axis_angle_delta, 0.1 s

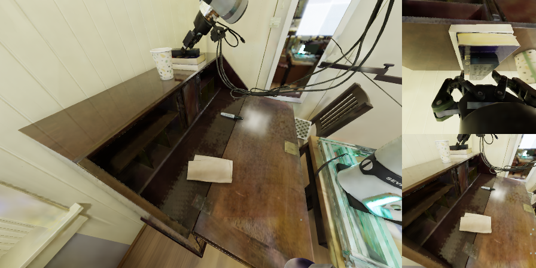R 824 -240 332, 70 4 -71, -7 100 -1, 83. Camera 413 412 454, 35 -64 -69, -90 -44 -5

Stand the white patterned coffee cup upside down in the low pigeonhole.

position: -4.0 1.0 2.9; rotation: 0.90 0.43 -0.02 0.5; gripper: 8.8
